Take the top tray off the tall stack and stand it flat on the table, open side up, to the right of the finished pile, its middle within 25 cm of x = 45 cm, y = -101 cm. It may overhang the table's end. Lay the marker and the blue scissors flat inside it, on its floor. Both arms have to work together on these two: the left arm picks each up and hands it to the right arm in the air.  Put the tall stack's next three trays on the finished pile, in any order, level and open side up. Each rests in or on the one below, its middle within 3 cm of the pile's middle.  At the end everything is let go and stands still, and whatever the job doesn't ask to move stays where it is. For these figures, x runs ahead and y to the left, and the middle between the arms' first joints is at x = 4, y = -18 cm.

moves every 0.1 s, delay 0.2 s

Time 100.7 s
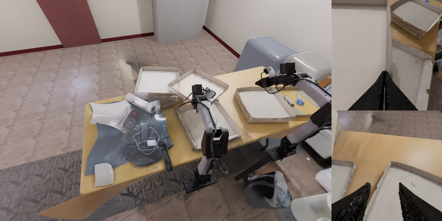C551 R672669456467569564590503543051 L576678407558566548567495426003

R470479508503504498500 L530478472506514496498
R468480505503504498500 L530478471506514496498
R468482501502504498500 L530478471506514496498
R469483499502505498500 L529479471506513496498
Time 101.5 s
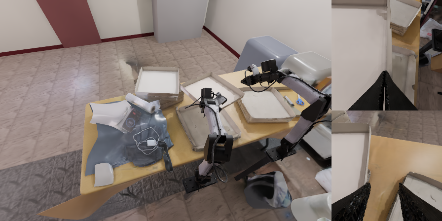C551 R645668455464570561588503548051 L590678395566566537552495415003

R498504502503507498500 L515480483506508495498
R504508505503507498500 L510480487506506495498
R505509506503506498500 L508478490506506496498
R504503507504506499500 L508476491507506495498
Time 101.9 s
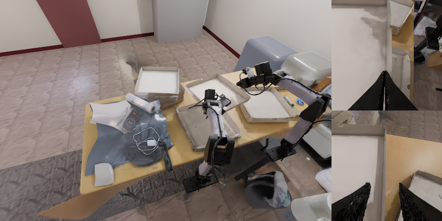C551 R640672452466573560588502547051 L594679392568566533548495413003

R502497508505505500500 L508476491507505495498
R502496508505504500500 L509476491506505495498
R501497507505504500500 L508479492506505496498
R501499507505504500500 L506485495504504497498
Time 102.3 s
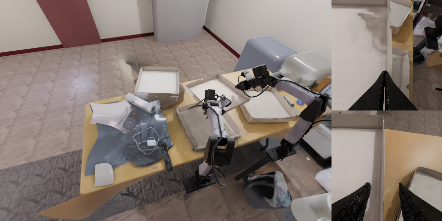C551 R640676452468574559589502546051 L594677391569564534547496412003

R501499506505504499500 L503492499502502499498
R501496506505504499500 L501496501
R502493507505504499500 L501495503
R503491507505504499500 L501494504
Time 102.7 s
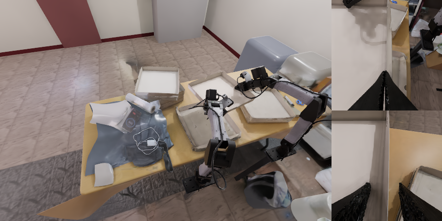C551 R640679452468574559589502546051 L595674389571562533544496410003

R503492506504504499500 L501495504
R504492506504504499500 L501496504
R504492505504504499500 L501497504
R504493505504503499500 L501497504
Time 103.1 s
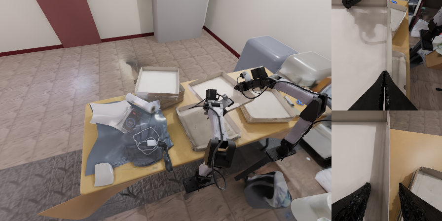C551 R639679453468574559589502545051 L595674388571562533544496410003

R504494504503503499500 L501498504
R504495503 L501498503
R503496501 L501499503
R502496500 L500500503
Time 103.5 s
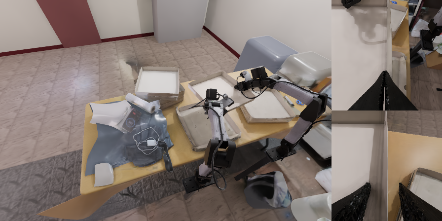C551 R640678454470572562590500543051 L596673389571562533544497410003

R501497500 L500500503
R501497499 L500500503
R500497499 L500500503
R500497499 L500500503
R500497499 L500500503
R500497499 L500500502
R500497499
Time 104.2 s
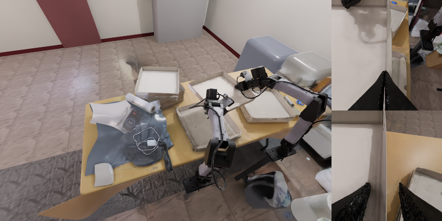C551 R640678454471572563591500542051 L596673389571562533544497410003

R500498499
R499499498
R499499498
R499499498
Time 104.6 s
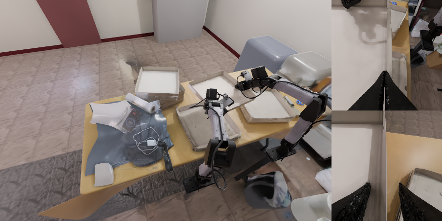C551 R640677454471572563591499542051 L596673389571562533544498410003

hold
R500500498
R500500498
R500500498
R500500498499499500460
R500500498499499500460
R501500499500500500467
R501501499500500500488 L499502499
hold
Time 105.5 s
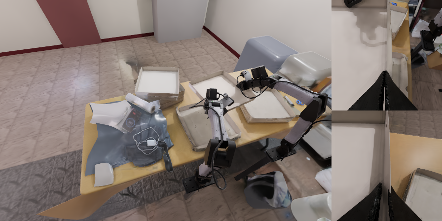C551 R639677454469572562590501544003 L596673390571562534543500410003

L500500498
L500500498
L500500498
hold
L500500498
L501500498
L500501498
hold
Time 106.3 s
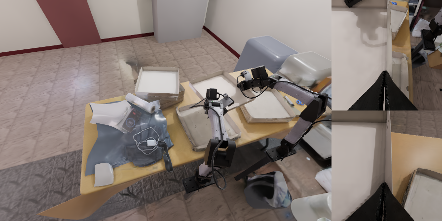C551 R640677454470572562590501543003 L596673390571561534543500410003

hold
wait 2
L501500499499500499540
L500500499499500499540
R498498502 L499503498498499501540
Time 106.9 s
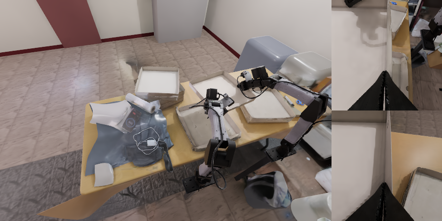C551 R640678453470573562590500543003 L596672390572560534543499409016

R497494502 L496506497497498503523
R496494502 L496507497497498503516
R496494502 L495507498497498503505
R496494502 L496507498497498503500
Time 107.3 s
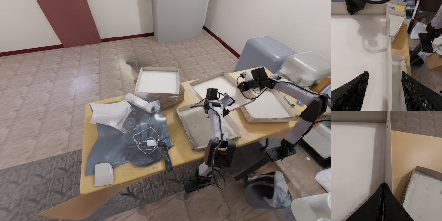C551 R641679453472573562590499543003 L597671390574558534542499409063

R497494502 L496507497497498503500
R497494502 L497506498498499503500
R497494502 L498504498
R497495502 L499503499
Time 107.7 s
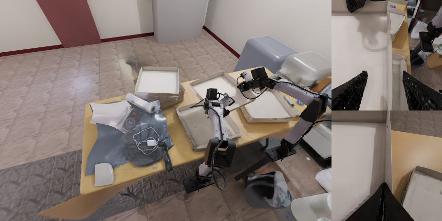C551 R641678453471573562590499543003 L597672390573560534543499410064

R498497501 L492493497
L485484495
R513503499500502500498 L478478496501498499500
R527507498500504500498 L474476498502497499500
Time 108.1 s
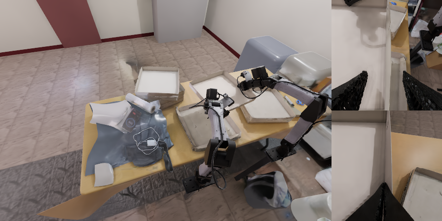C551 R641677454471572563591499542003 L595672389571562533544497410064

R539510495499506500498 L474482500501496498500
R548511492499507500498 L475483503501496497500
R547506492501506500498 L475486508501495497500
R544505491501505500498 L475490512501494496500
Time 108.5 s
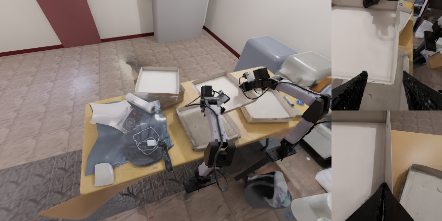C551 R650680454475573563593500537003 L585666391567562540552499414064

R543507491501504500498 L476495516501493496500
R543510492501504500498 L476501520500492496500
R543512491500503499498 L476502524500491496500
R542511491500503499498 L475500527502491496500
